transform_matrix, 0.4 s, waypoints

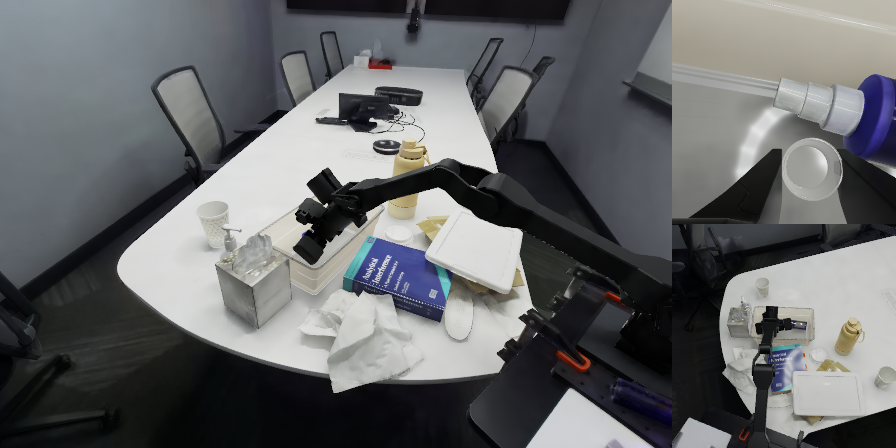R 635 176 65, 60 13 -79, 40 -91 15, 19. Camera 70 572 602, 63 -53 -57, -63 -77 3
matrix: 0.698 0.395 0.597 0.635 0.403 -0.906 0.129 0.176 0.592 0.150 -0.792 0.065; gripper: 0.019

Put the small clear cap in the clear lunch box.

matrix: 0.698 0.391 0.599 0.636 0.401 -0.907 0.125 0.176 0.593 0.153 -0.791 0.056; gripper: 0.012
